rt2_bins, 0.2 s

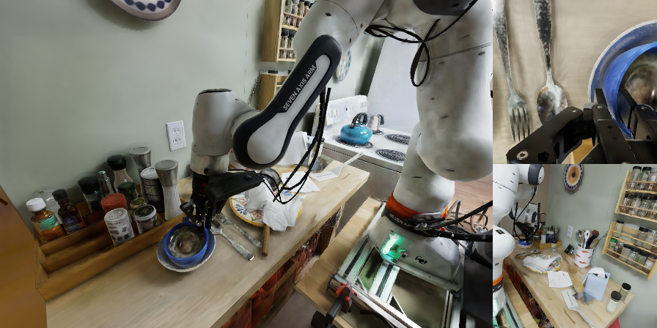R 368 441 77, 0 14 -99, -1 99 14, 20. Camera 21 644 473, 62 -63 -46, -70 -72 4

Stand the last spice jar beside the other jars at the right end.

0 127 127 129 128 128 128 199
